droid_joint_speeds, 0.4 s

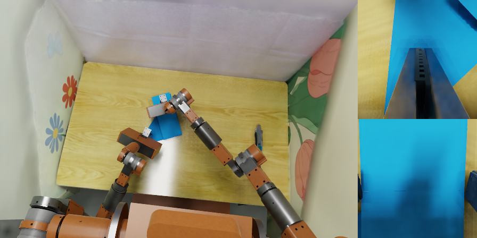R joints 150 -116 -132 -42 15 81 25, 514 131 32, 34 14 -93, 39 -92 0, 83. L joints -75 -104 130 -128 26 92 -3, 378 181 18, 49 -17 -86, -35 -94 -1, 0. Camera 72 36 1247, 31 2 -95, 11 -99 2

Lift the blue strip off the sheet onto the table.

[0.01, 0.00, 0.00, -0.02, 0.00, 0.03, 0.01, 0.12, 0.00, 0.00, 0.00, 0.00, 0.00, 0.00, 0.00, 1.00]
